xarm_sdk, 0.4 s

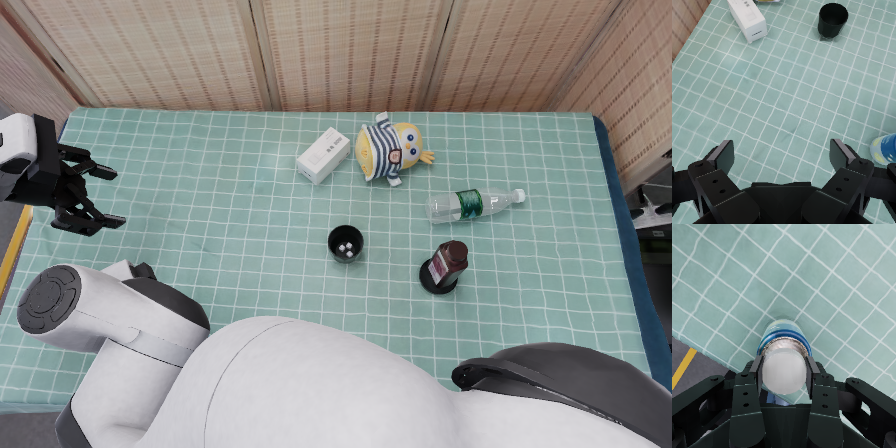R 294 258 153, 0 0 -100, 50 -87 0, 36. L 509 345 268, 17 -47 -87, -95 -32 -1, 85. Camera 205 -24 865, 38 0 -92, -2 -100 -1
right.set_servo_cartesian([293.6, 257.6, 152.6, 179.9, 0.1, 30.1])
right.set_gripper_position(359)
left.set_servo_cartesian([508.6, 344.9, 267.9, -179.4, -29.7, -71.4])
left.set_gripper_position(848)

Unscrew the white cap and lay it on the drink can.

right.set_servo_cartesian([293.2, 258.0, 135.6, 179.8, 0.1, 30.2])
right.set_gripper_position(0)
left.set_servo_cartesian([509.4, 344.1, 267.6, -179.2, -29.7, -71.6])
left.set_gripper_position(850)
